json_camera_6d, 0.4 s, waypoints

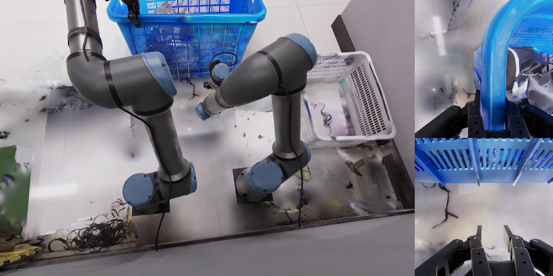R 44 -281 1243, -5 0 100, 100 -3 5, 35. L -302 -506 965, -3 34 94, -3 -94 34, 29. Camera 1204, 4 -33 -94
{"right": {"position": [0.044, -0.281, 1.243], "rotation": [-0.027, -1.000, -0.002, 0.998, -0.027, 0.051], "gripper": 0.035}, "left": {"position": [-0.302, -0.506, 0.965], "rotation": [-0.999, 0.023, -0.035, -0.033, -0.941, 0.335], "gripper": 0.029}}

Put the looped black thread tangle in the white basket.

{"right": {"position": [-0.062, -0.281, 1.311], "rotation": [-0.027, -1.000, -0.011, 0.998, -0.027, 0.050], "gripper": 0.034}, "left": {"position": [-0.303, -0.506, 0.964], "rotation": [-0.999, 0.022, -0.038, -0.033, -0.940, 0.340], "gripper": 0.000}}
